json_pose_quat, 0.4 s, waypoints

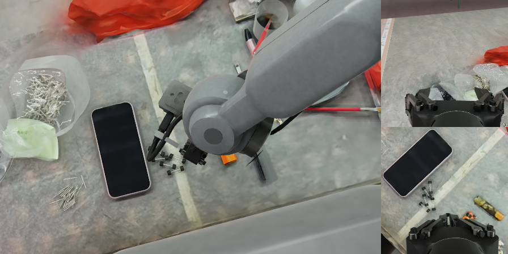R 277 -76 49, 6 9 -99, 73 -68 -1, 7. L 291 331 220, 77 -21 -60, -25 -97 2, 89. Camera 110 -20 1092, 19 -5 -98, -26 -97 0
{"right": {"position": [0.277, -0.076, 0.049], "rotation": [0.028, -0.915, -0.400, -0.046], "gripper": 0.007}, "left": {"position": [0.291, 0.331, 0.220], "rotation": [0.067, 0.887, -0.108, 0.444], "gripper": 0.089}}

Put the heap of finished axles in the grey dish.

{"right": {"position": [0.344, -0.224, 0.051], "rotation": [0.010, -0.977, -0.213, -0.020], "gripper": 0.000}}
